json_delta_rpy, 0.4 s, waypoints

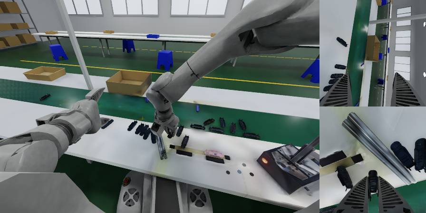R 258 -33 32, 28 -19 -94, 57 82 0, 25. L 186 251 278, 94 0 -33, 33 3 94, 119. Base. Camera -236 26 577, 81 1 -59, 1 -100 0

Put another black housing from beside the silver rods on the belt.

{"right": {"position": {"x": 2.2, "y": 1.7, "z": 25.6}, "rotation": {"roll": 0.0, "pitch": -0.1, "yaw": 0.0}, "grip": 0.18}, "left": {"position": {"x": 0.1, "y": 0.0, "z": -0.1}}}
